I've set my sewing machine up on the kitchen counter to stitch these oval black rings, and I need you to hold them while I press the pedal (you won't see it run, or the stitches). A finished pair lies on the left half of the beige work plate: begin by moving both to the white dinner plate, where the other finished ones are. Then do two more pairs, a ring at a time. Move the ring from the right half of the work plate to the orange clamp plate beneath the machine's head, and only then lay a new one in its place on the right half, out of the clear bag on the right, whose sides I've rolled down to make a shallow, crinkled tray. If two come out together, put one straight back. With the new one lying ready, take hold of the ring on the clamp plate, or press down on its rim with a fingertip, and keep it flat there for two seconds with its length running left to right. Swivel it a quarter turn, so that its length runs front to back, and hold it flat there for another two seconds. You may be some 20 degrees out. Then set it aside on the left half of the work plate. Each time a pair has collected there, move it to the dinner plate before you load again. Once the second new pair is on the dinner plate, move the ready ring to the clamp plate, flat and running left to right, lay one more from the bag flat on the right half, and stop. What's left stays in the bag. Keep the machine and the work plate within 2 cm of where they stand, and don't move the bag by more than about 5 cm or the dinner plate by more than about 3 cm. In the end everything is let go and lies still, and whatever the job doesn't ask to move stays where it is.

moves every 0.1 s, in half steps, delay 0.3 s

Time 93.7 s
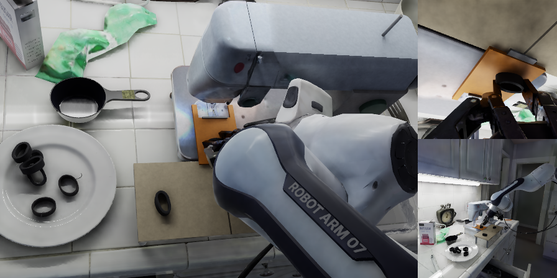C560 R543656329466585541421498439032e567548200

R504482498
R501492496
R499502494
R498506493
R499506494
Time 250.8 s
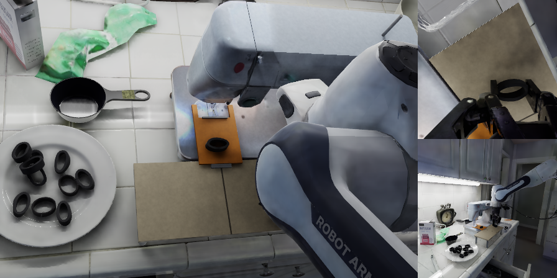C560 R566655307498600497463497407038e571546197

R503514503
R503510503503500497514
R503506503503500497513
R503504503501500498513
R503504503501500498507
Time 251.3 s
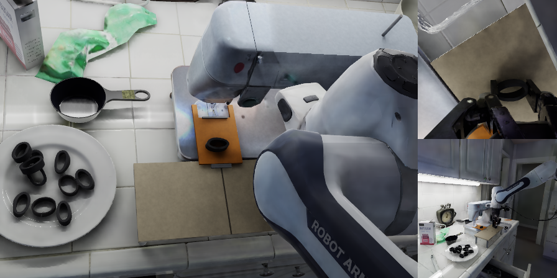C560 R566658308499600499463498407038e572547198

R503504503
R502504504
R500502503
hold
hold
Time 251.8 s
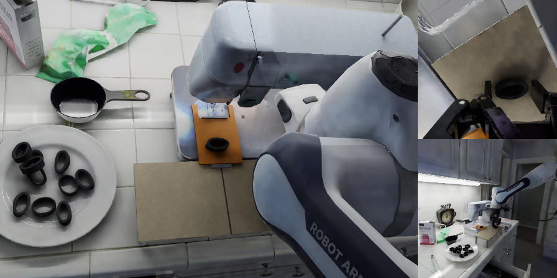C560 R567659308500600499463499407050e572547198

hold
hold
R500480500
R500460500
R501440496500500500505
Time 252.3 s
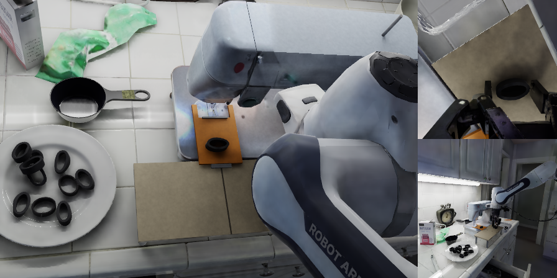C560 R567659309500600499463499407050e572547198

R500422490500500500505
R505398463
R507378437
R505384427
R503400423
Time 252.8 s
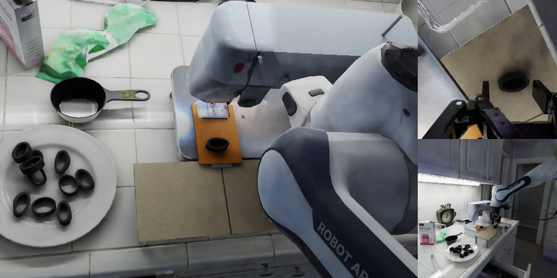C560 R567653309500600501462501407055e572545196

R496438435496498505500
R493468451495496506500
R492490462495496506500
R491498472494496508500
R490496477495496506500
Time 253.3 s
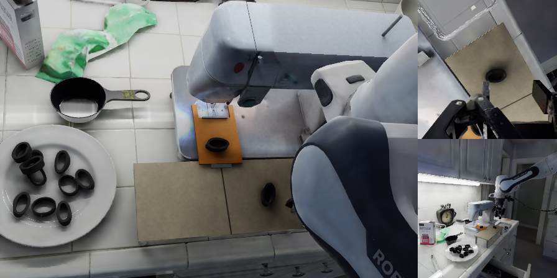C560 R569636303503600502461503408055e571538186

R492492481495496506500
R493490484496496505500
R497490487
R499492492
R501498496
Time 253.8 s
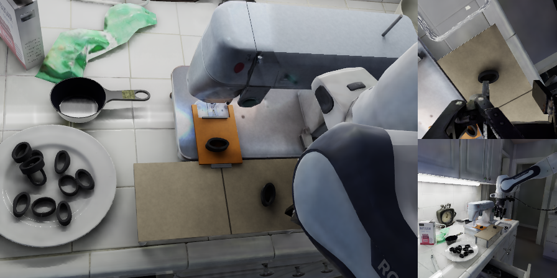C560 R568636300501600500462501408055e570537184

hold
hold
hold
hold
R502500504
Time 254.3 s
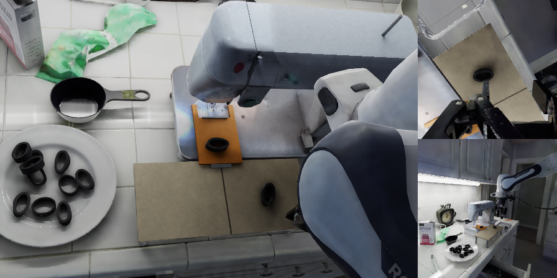C560 R568635298500600500463500407055e570536183

R499500504
R499500504
R499500504
R499500504
R499500504
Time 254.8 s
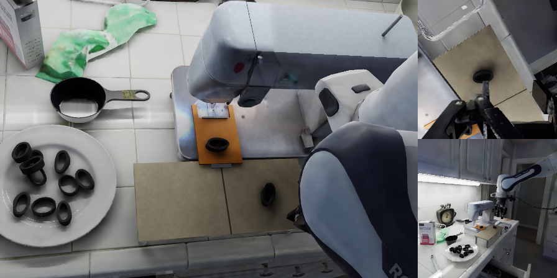C560 R568635298500600499463500407055e570536183

R499500504
R499500504
R499500504
R499500504
R499500504
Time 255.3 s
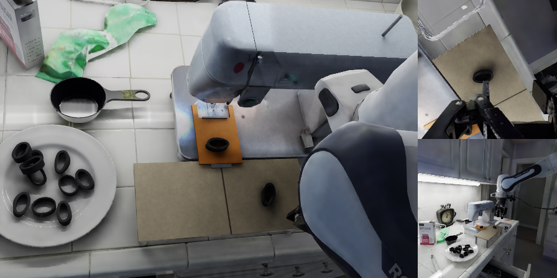C560 R568635298500600499463500407055e570536183

R499500504
R500500503
R500500503
hold
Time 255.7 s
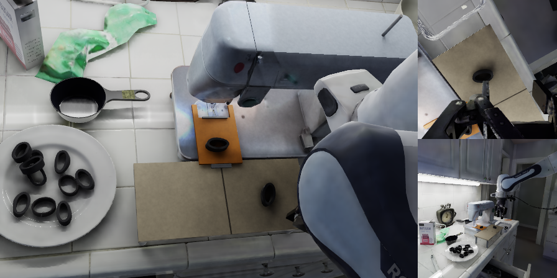C560 R568635298500600499463500407055e570536183

done
